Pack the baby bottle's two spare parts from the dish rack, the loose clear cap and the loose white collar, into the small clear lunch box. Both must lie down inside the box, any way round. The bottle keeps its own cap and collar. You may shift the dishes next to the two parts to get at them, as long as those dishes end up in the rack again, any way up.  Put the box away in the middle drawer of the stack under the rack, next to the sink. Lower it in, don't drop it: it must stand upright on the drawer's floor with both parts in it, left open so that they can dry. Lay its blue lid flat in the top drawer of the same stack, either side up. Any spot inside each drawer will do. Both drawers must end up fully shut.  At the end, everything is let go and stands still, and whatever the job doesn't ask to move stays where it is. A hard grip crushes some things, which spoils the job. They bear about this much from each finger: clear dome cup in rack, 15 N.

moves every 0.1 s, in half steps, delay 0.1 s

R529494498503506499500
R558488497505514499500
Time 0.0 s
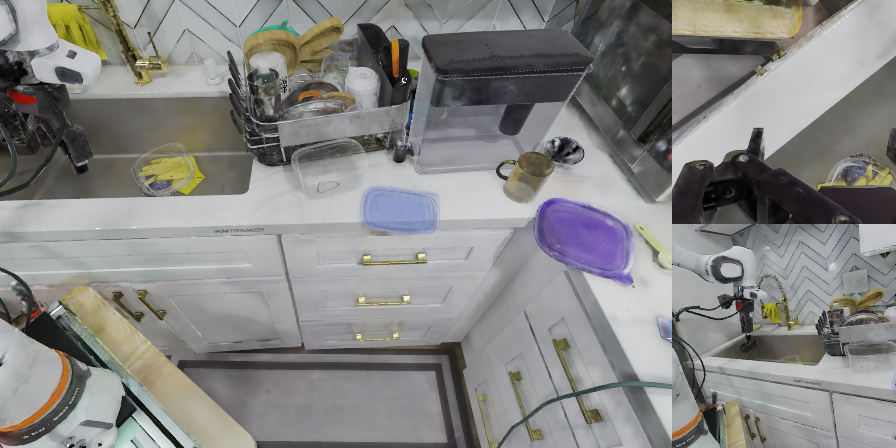C552 R379609367475596492420484558087e372517258

R586482495505520499500
R583482493506518497500
R587480490506518497500
R588478489507516495500
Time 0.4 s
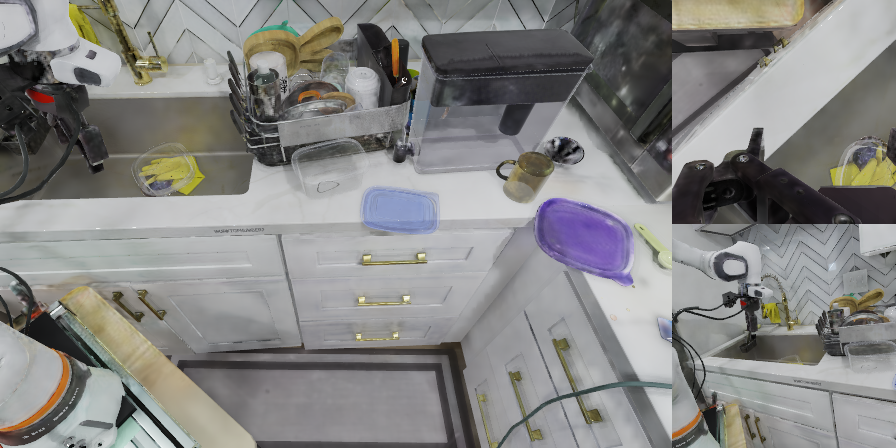C552 R390608367473596496427482566087e371517258

R598474487508518493500
R583478488507514495500
R585476489507516495500
R588474491507516495500
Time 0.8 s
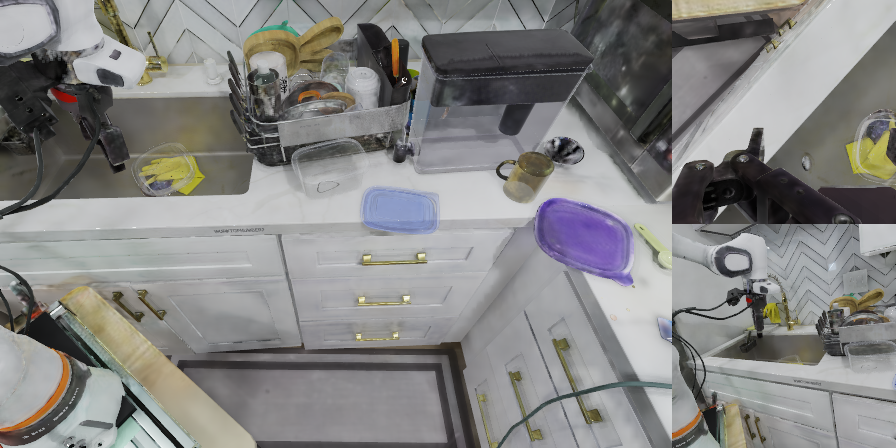C552 R401606366474597502433481572087e370517257

R600472491508518493500
R584474491507514495500
R584474491507514495500
R588474491506516494500
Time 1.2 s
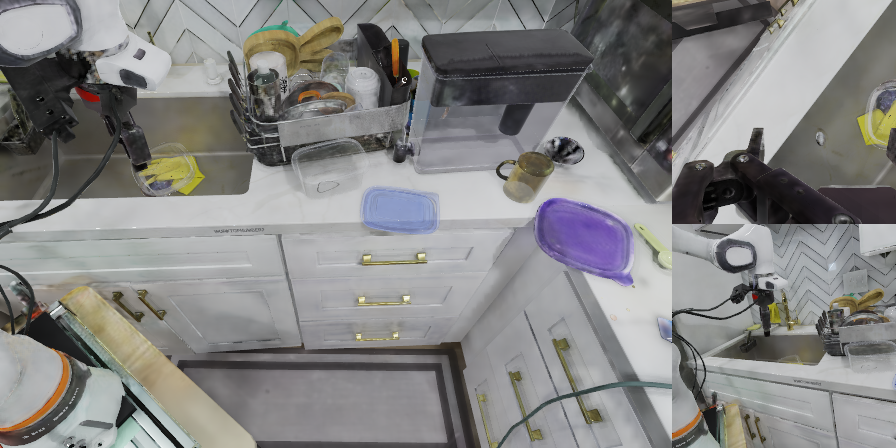C552 R413603366476597508440479577087e370517258

R600474491506518494500
R585478494505514496500
R587478498504516498500
R592480501504516498500
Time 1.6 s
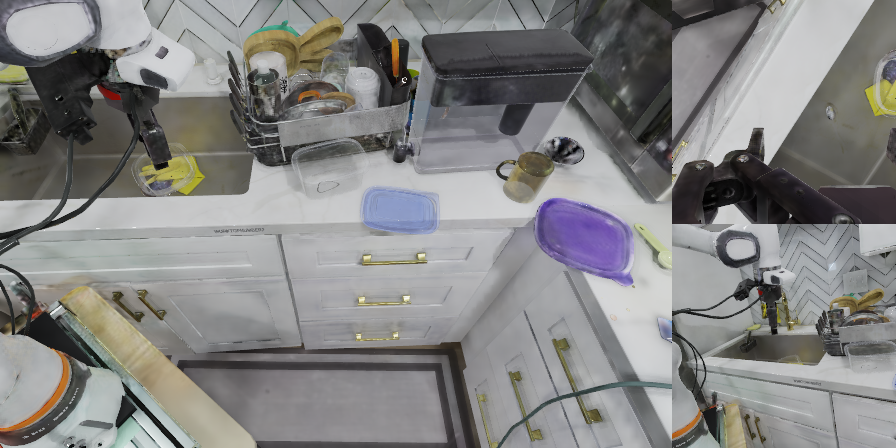C552 R424600364478597513447477581087e370517259

R603478502505518496500
R588482500504514498500
R590482504504514498500
R594482509502514497500
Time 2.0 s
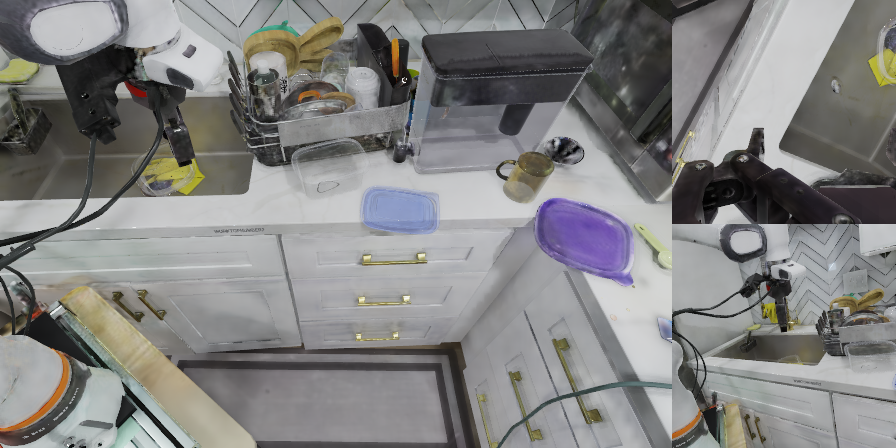C552 R436598365480596518454474585087e372515262

R604480512503516495500
R589482510502514497500
R591484514502514497500
R594484518502516497500
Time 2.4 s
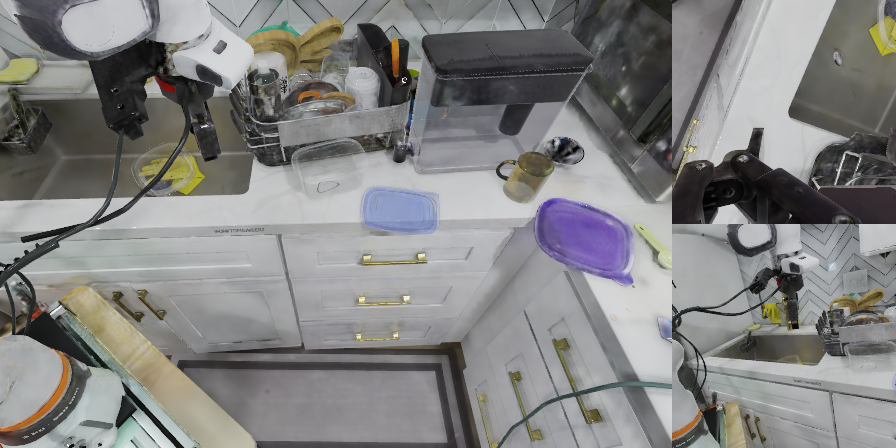C552 R448595366483596522461473588087e376514266

R602482523504518498500
R586484520501514498500
R587484525502516501495
R589484534503516499495
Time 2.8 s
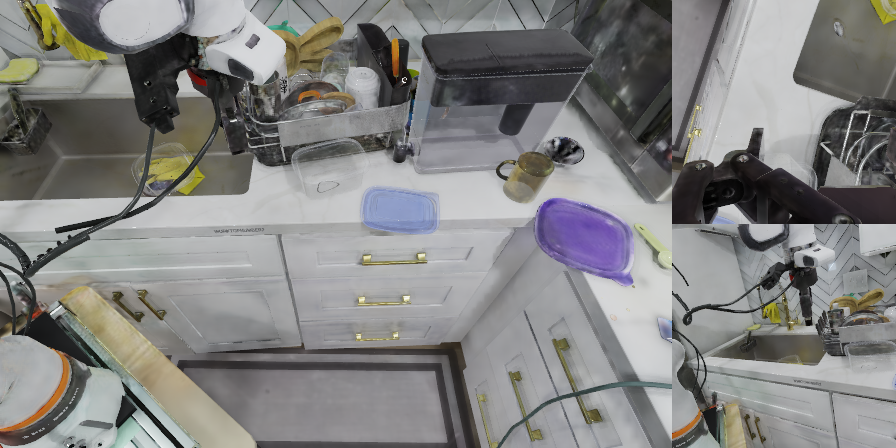C552 R459594369486596525466471590087e381513272

R597482540504518500500
R579486535503516502500
R579486544503516502494
R582486550503516502494
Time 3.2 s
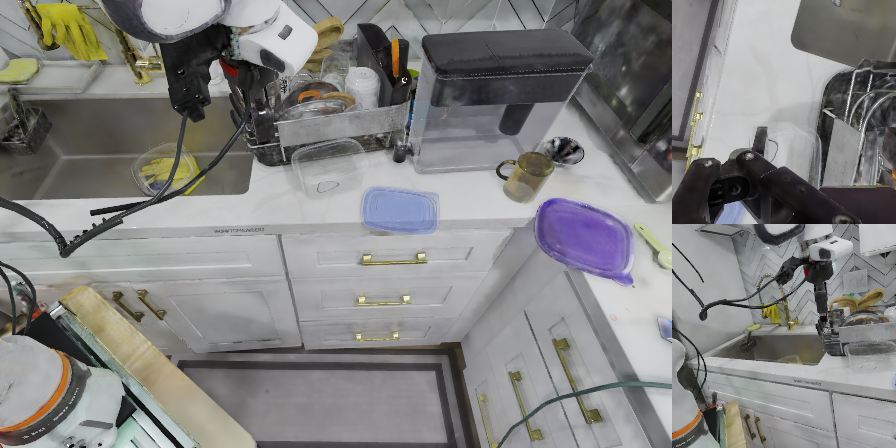C552 R471592373489596527472470591081e387512278

R589484559506518501495
R576488549505514503500
R578490553505514503492
R581488556503514502492
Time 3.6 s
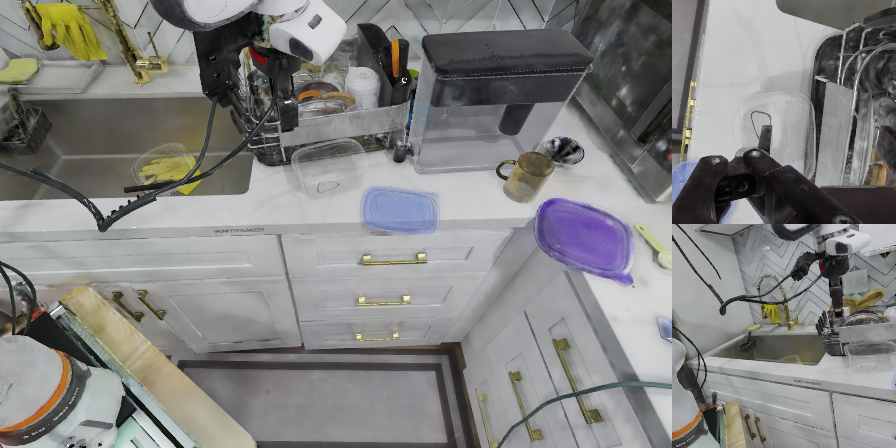C552 R480591379491595530477469592075e393512285

R587486565504516500493
R572488556503514502500
R575490558505514503489
R579490560505514503489
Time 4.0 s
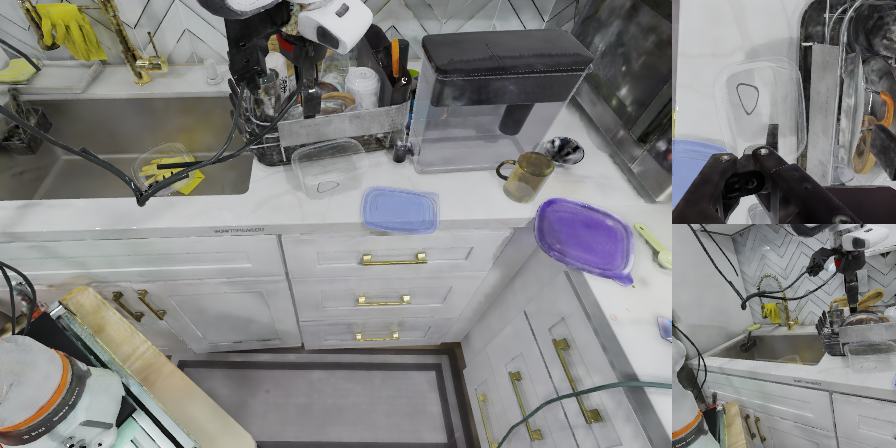C552 R490590387494595532482467593068e400514292

R587488565506514501489
R574490555504512500500
R569498564503512502487
R564506572503512502487
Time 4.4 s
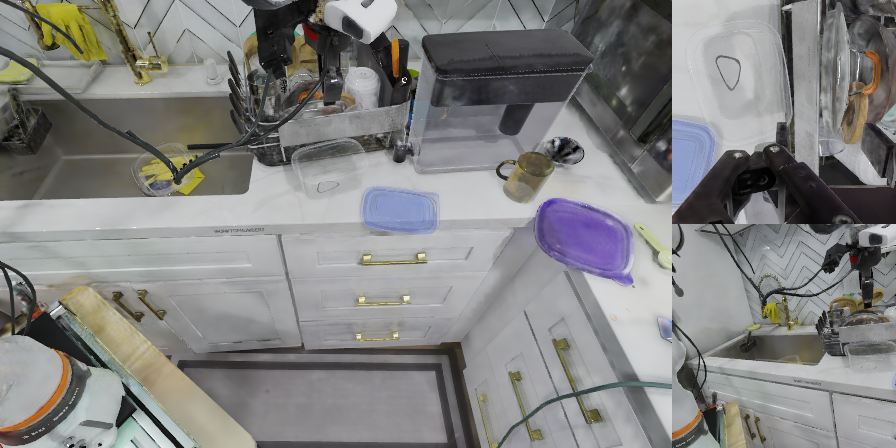C552 R499589394496594534487466593055e407517299

R564510581503512502490
R553510572503508502500
R538516571503506502480
R524518565503504502479
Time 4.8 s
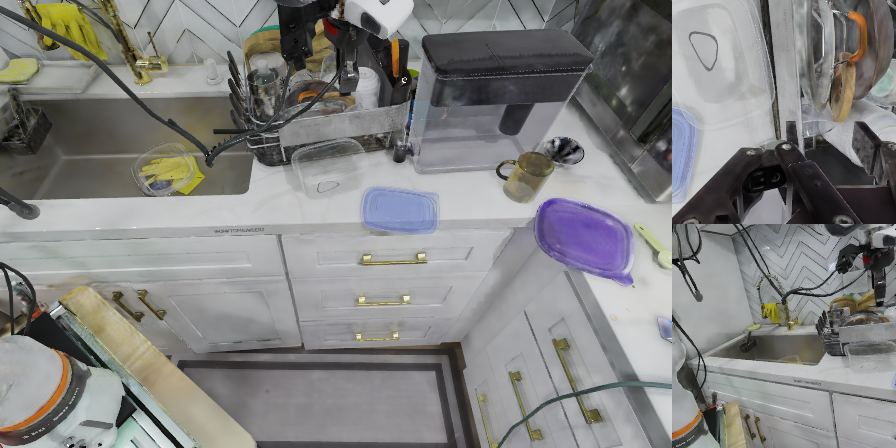C552 R506592402497594535490465593042e413521306

R516518560503504502481
R511514553503504502491
R511512545
R508508537
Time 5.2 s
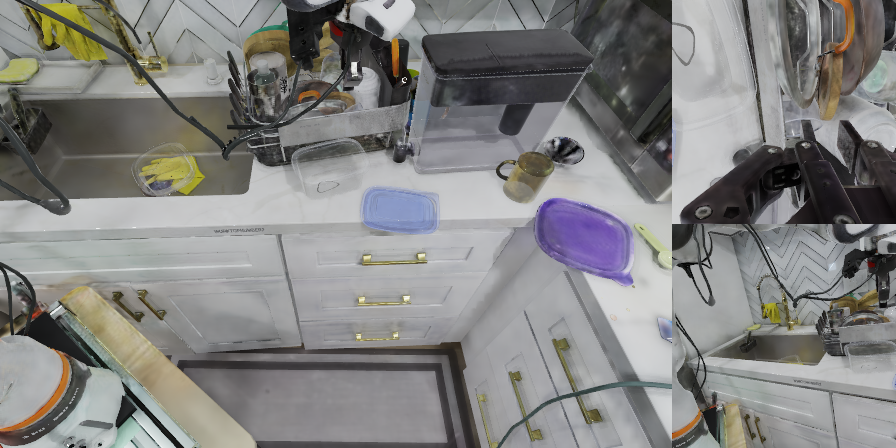C552 R507595409497594535491465593023e416523310

R508506535
R507504532
R507504532
R507504532
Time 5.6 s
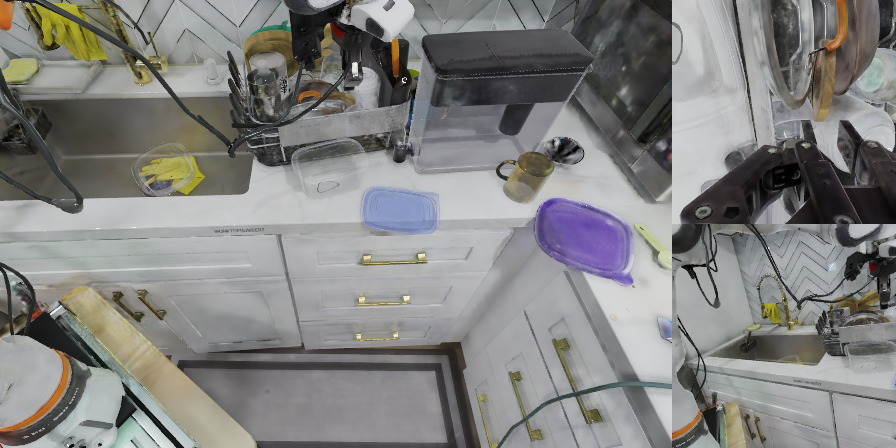C552 R508597412497594535491465593023e417525312

R505502526
R506500522
R503498518
R503496515
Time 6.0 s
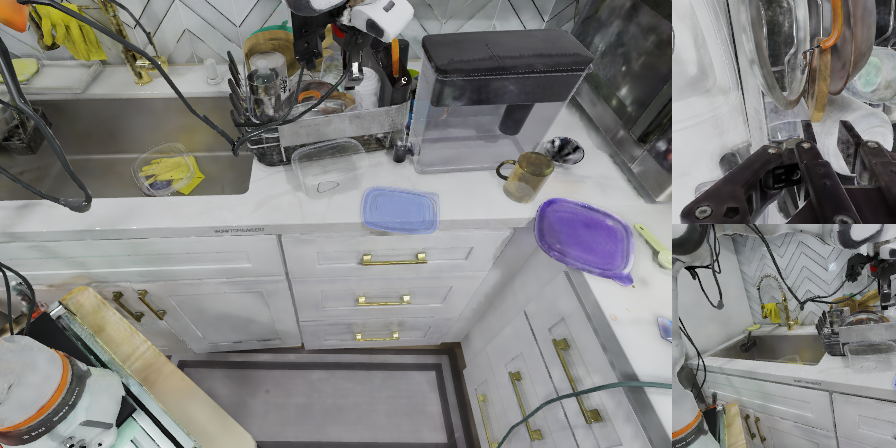C552 R508598413497594535491465593023e418526313

R504494514
R504494514
R503496511
R502498508
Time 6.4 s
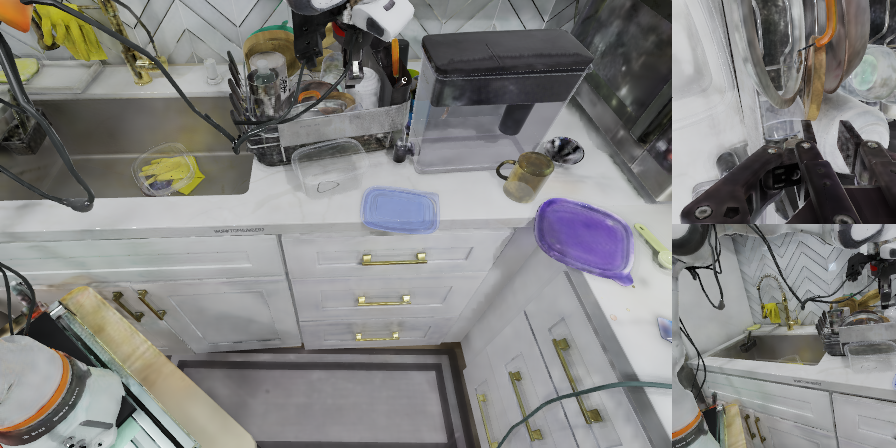C552 R509597415497593536492464593023e418526314

R500500504
hold
hold
hold
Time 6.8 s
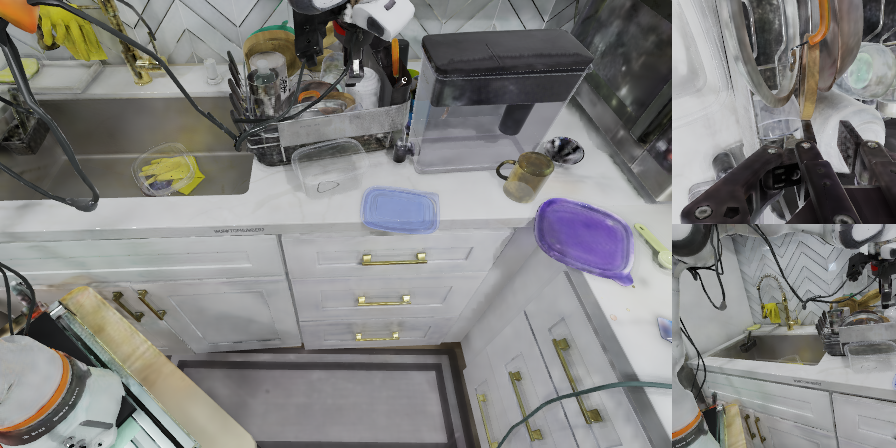C552 R509597415497593536493464593023e419527314

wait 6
R498520503497502501500
R496536507497506501500
R498538508497506501500
R498544511497506498500
R500544512497504498500
R499538509
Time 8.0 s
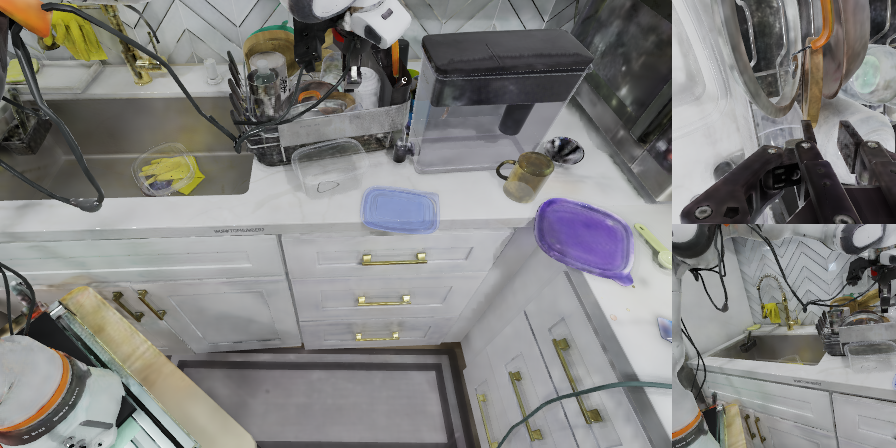C552 R508602417496594535495465593023e419528316

R500534507
R503530506
R502526504
R502524504
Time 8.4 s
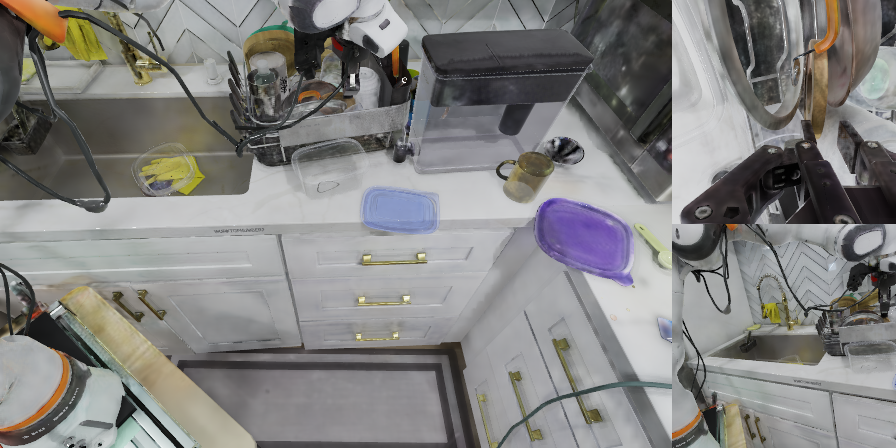C552 R508607418496594534496465594023e420529317

R502524504
R501524505
R501520505
R501516503
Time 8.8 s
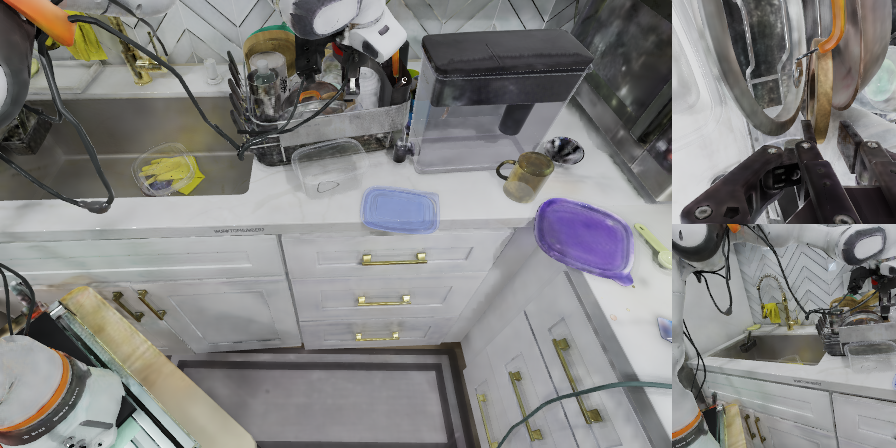C552 R508609419496594534496466594023e421530318

R502510501
R501506498
R501506498
R501506498
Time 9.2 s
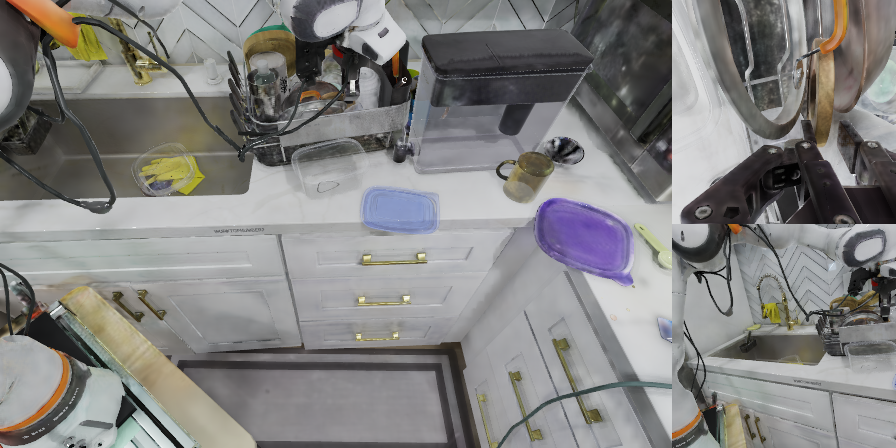C552 R508610419496594534496466594023e421530318

R499506497
R499504497
hold
R498498496
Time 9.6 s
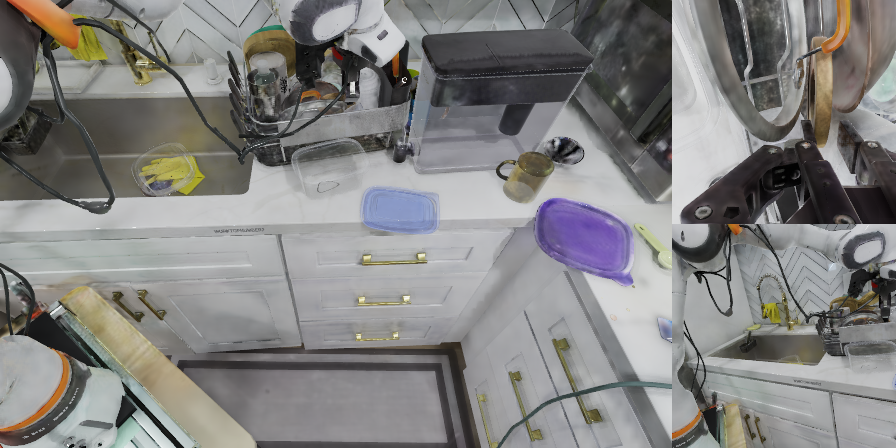C552 R508611420497594535496465594023e421530318

R498498496
R498496496
R498496496
R499496495
R499498495
R500498496
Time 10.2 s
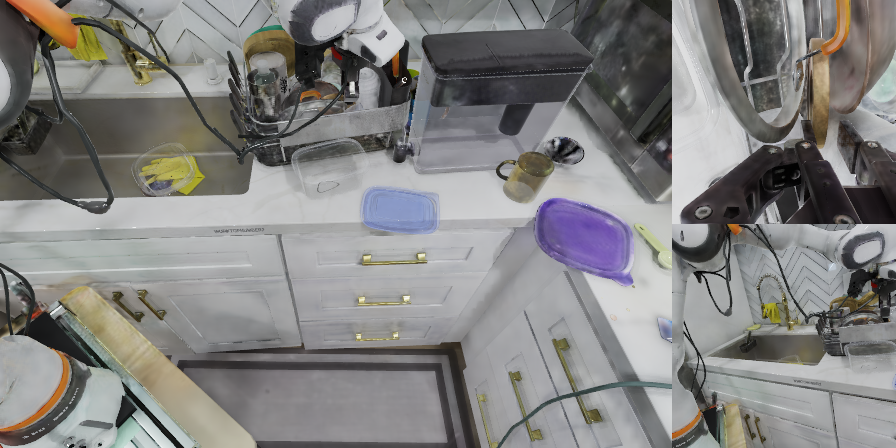C552 R508610420498594535496465594023e421530318

hold
hold
hold
hold
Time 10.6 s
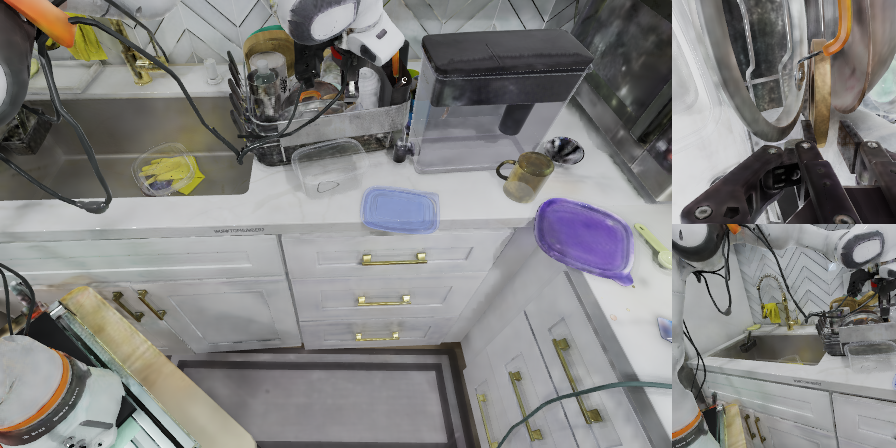C552 R508610419498594534495466594023e420530318

R500502500500502500477
R500502500500502500477
R500502500500502500480
R502500501500502500489
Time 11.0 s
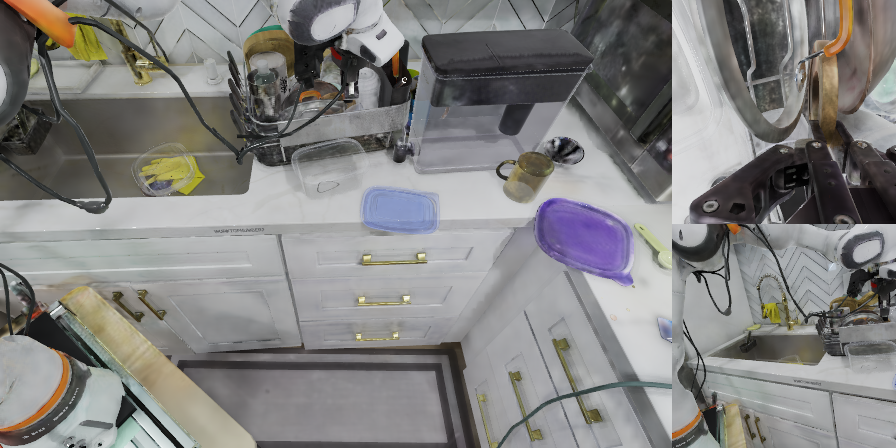C552 R508610419498594534496466594011e420530318

R502500501501500498490
R502500501501500498490
R500498500
R500498500
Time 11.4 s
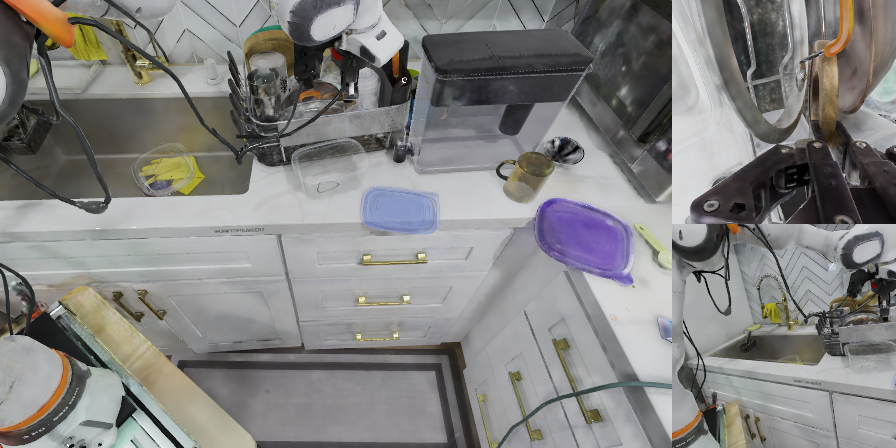C552 R508611419498594534496466594011e420529318

hold
hold
R506488497
R514476492
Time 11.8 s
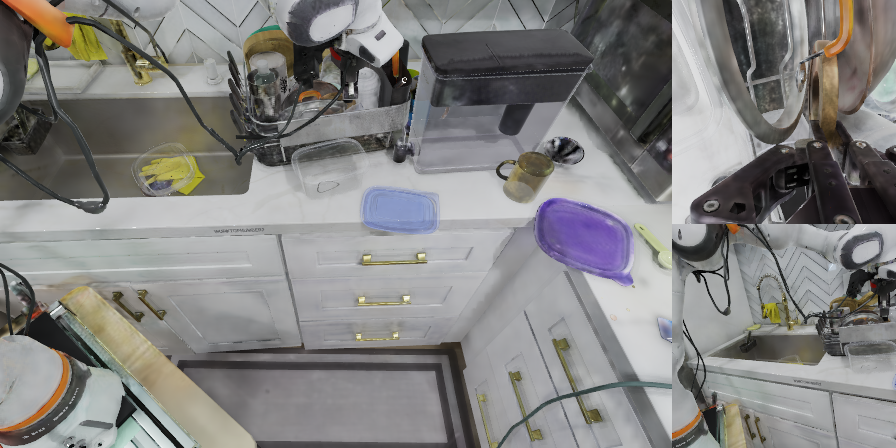C552 R508610419498594534496465594011e420529318

R523462484
R529448478
R538436471
R542428464
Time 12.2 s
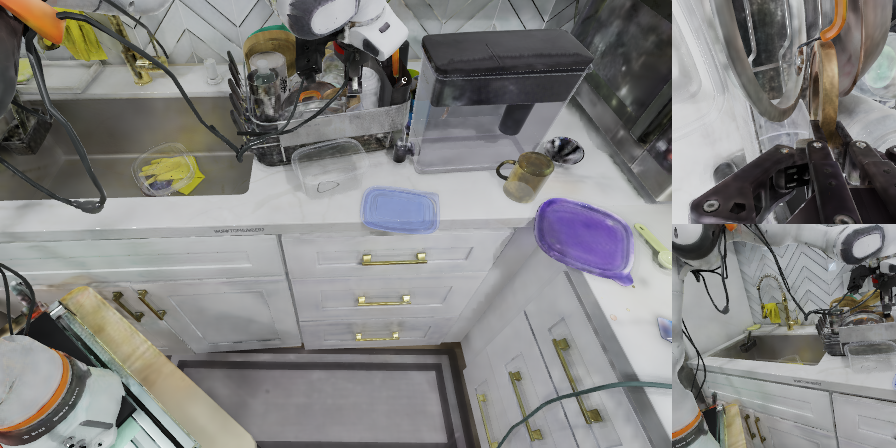C552 R511604417500594535497465594011e420528316

R540434468508490502490
R534444474516482500490
R525454480525476501490
R517458487531472502490
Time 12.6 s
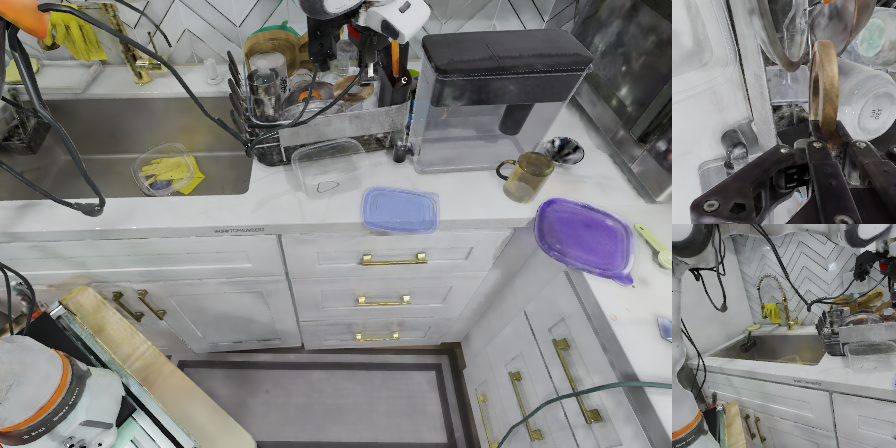C552 R518595412501592540493461592011e421527313

R513458489534472501490
R509456489535470500490
R501468494527478502490
R494480499517484503490
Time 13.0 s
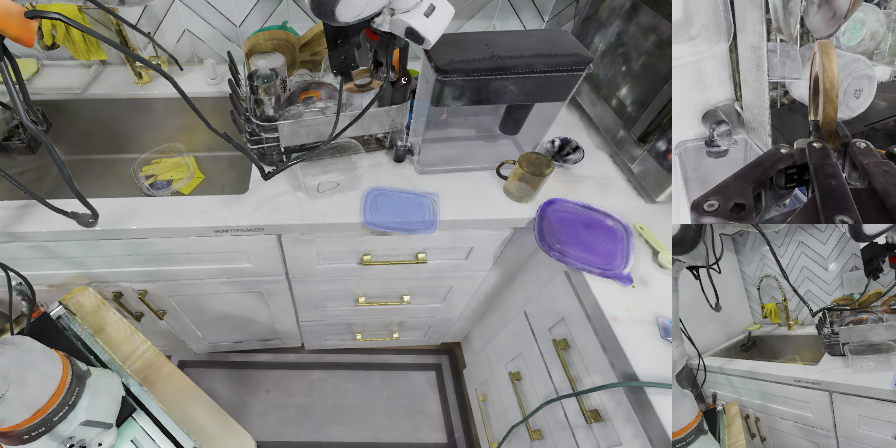C552 R522590409498585552482448584011e422527310

R486490504510488503490
R483494509507490504490
R486494508507492504490
R488494505507494504490
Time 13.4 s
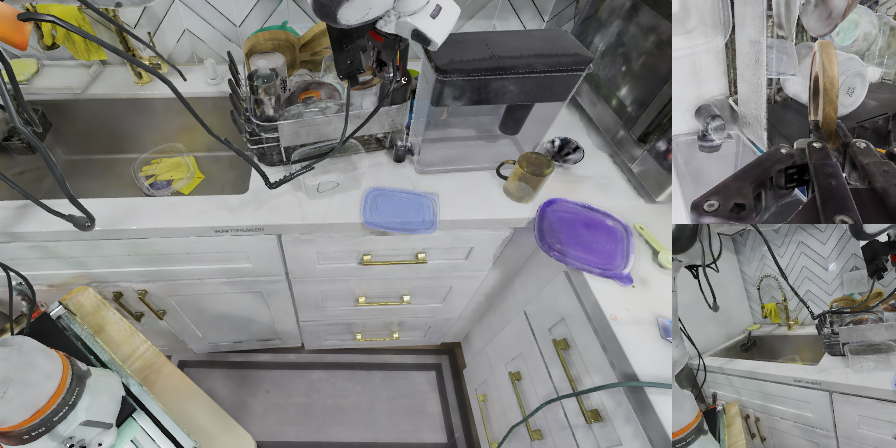C552 R521589410497584554480447582011e422526309

R493494500506494506490
R497496498504496505490
hold
hold
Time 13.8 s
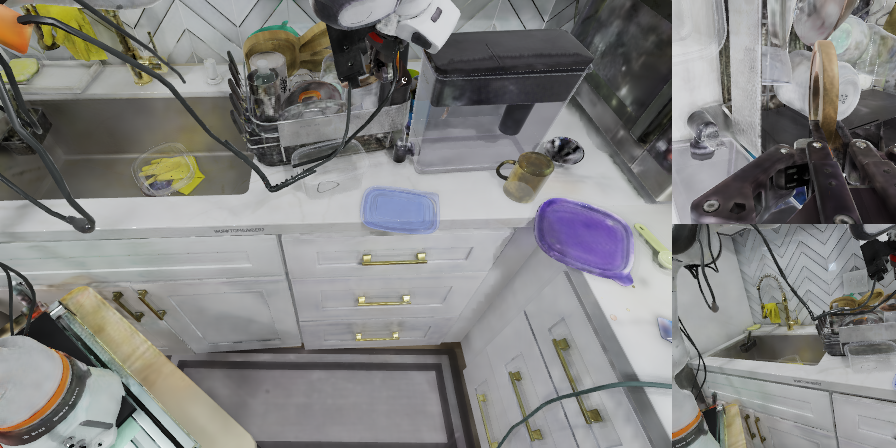C552 R520589409493583556479444580011e422526309

R501498505
R501498505
R502498504
R503500502
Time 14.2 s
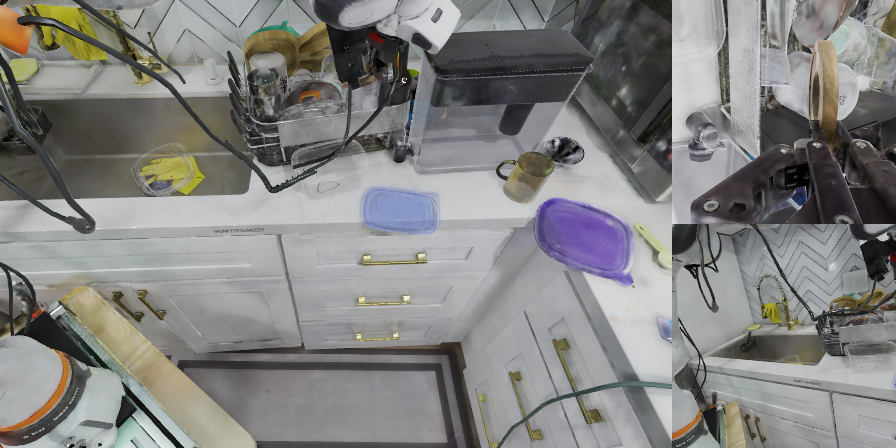C552 R520588410493583556479444580011e423526309

R503500502
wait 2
R504502500
R504504500
R493496508503490490490
R482488515507476483490
R471480522514466476490
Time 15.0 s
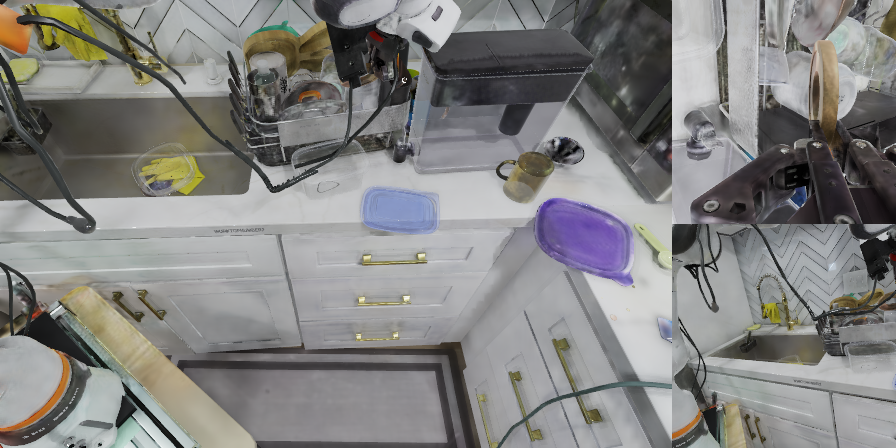C552 R519588410493582556474444579011e422526309

R464472525516460472490
R461470523517458471490
R459470518518458469490
R455476522516458468490
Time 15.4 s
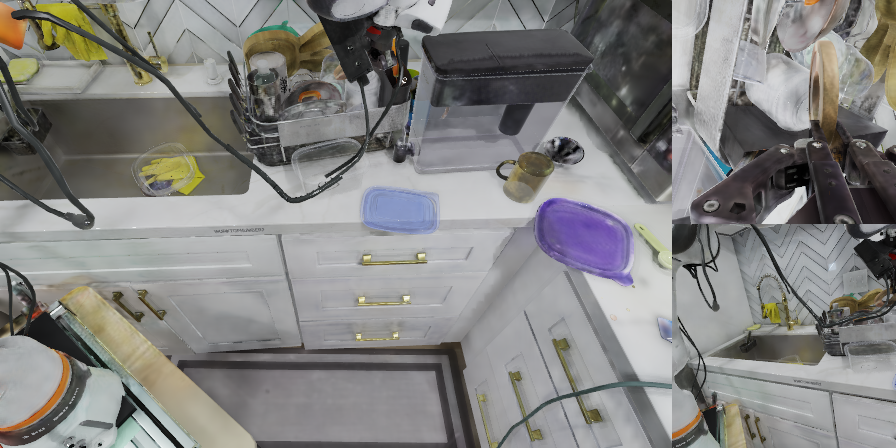C552 R515584415490579561452443566011e421525308

R453480526517458466490
R446488540512460463490
R442494552511462462490
R437498560507462460490
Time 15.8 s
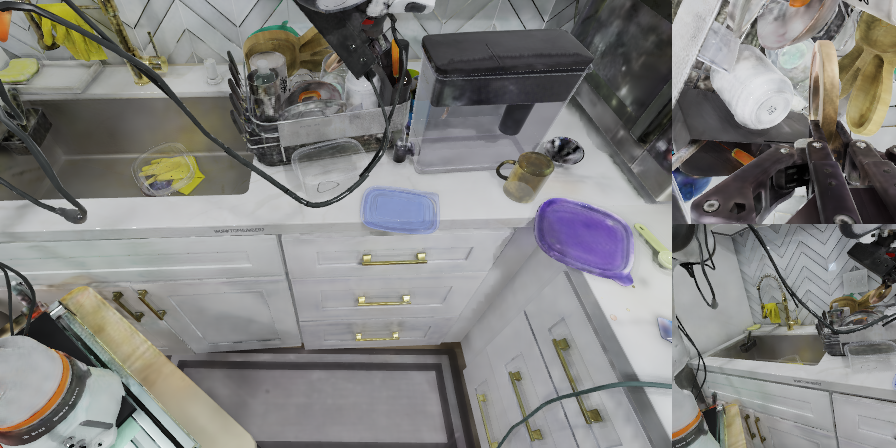C552 R508580422488576564431447550011e419524308

R435500564508462458490
R437500565506462457490
R439502561505464456490
R442508556499466453490
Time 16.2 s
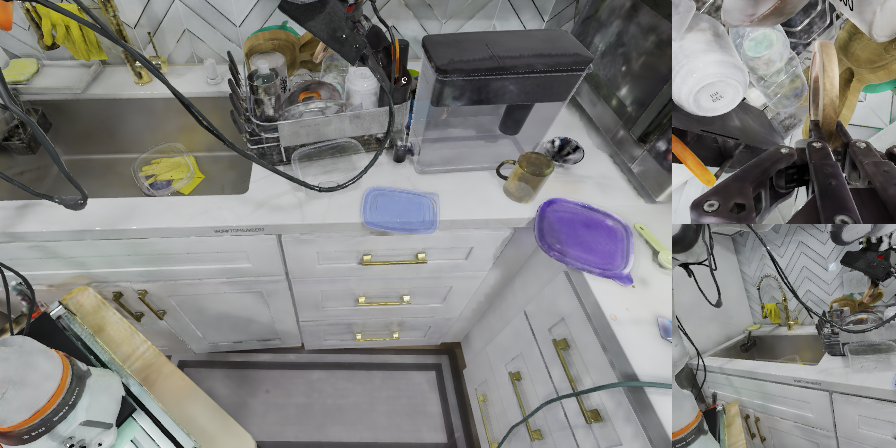C552 R498579434488574566415458532011e417524310

R442516552496468451490
R443536538488476449490
R445554523482486448490
R446568510477494445490
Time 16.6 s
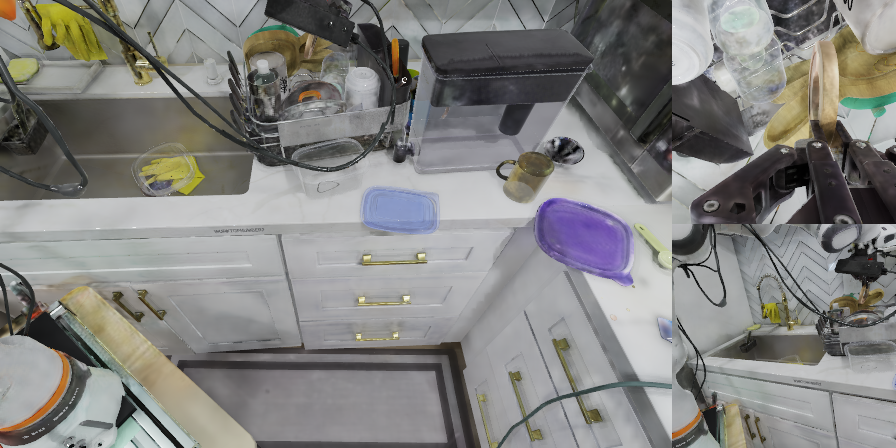C552 R490583443496578562405478521011e414524313

R446568501477498447490
R456548493484500460490
R465538484483502462490
R478532478482504459490
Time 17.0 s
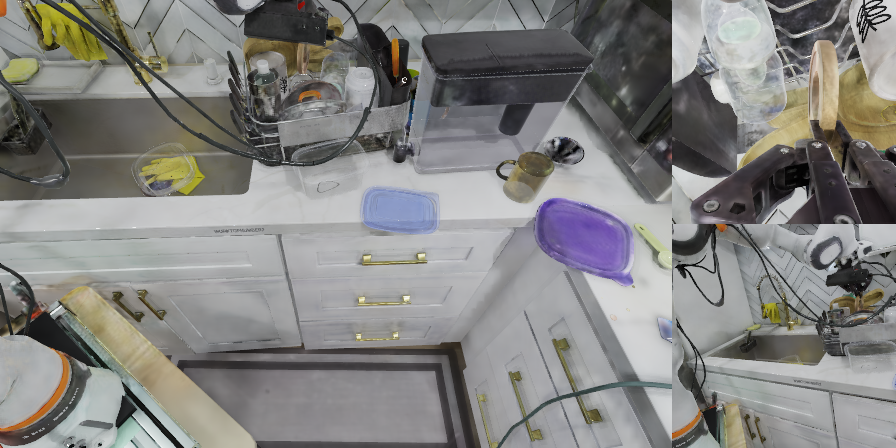C552 R483593446511583554402501520011e409523314

R486522476485504466490
R479522485488502470490
R479520488490500473490
R485516486490500473490
